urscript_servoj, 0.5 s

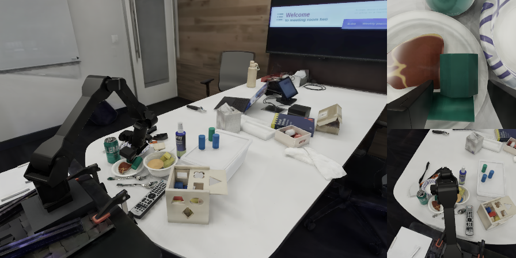R joints 24 147 92 -34 -20 -89, 371 234 46, -13 32 -94, 92 40 1, 52. Camera -63 -586 617, 64 63 -44, 70 -72 -1
servoj([0.4267, 2.5726, 1.6112, -0.5940, -0.3575, -1.5525])
rq_move(101)

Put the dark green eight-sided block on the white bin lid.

servoj([0.4401, 2.6126, 1.6154, -0.5493, -0.3575, -1.5369])
rq_move(196)
